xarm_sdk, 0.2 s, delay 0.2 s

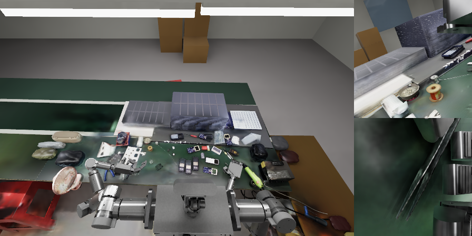R 351 -403 -25, 18 -12 -98, -53 82 -20, 5, tips -60 -82 122, -61 -97 122, -33 -100 106, -6 -90 64. L 362 426 119, 94 0 -35, 0 -100 1, 129, tips -62 47 147, -95 192 126, -74 219 119, -11 105 32. Camera -84 59 1220, 62 1 -78, 1 -100 -1
right.set_servo_cartesian([350.8, -402.6, -25.0, -168.4, 4.9, -146.1])
right.set_gripper_position(32)
right.move_thumb(-59.8, -81.8, 121.7)
right.move_index(-61.0, -97.3, 121.7)
right.move_middle(-32.7, -100.1, 105.7)
right.move_ring(-5.5, -89.8, 63.9)
left.set_servo_cartesian([362.1, 426.2, 119.3, 177.6, -69.7, 2.4])
left.set_gripper_position(850)
left.move_thumb(-61.8, 47.0, 146.7)
left.move_index(-94.7, 191.9, 126.1)
left.move_middle(-73.6, 218.6, 119.1)
left.move_ring(-11.0, 104.8, 32.3)

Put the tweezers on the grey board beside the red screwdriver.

right.set_servo_cartesian([353.7, -405.9, -28.1, -167.4, 4.9, -146.0])
right.set_gripper_position(25)
right.move_thumb(-60.0, -81.3, 122.2)
right.move_index(-61.1, -97.6, 121.9)
right.move_middle(-32.6, -99.8, 105.3)
right.move_ring(-5.5, -89.8, 63.8)
left.set_servo_cartesian([362.1, 426.1, 119.2, 177.6, -69.7, 2.4])
left.move_thumb(-61.7, 47.0, 146.6)
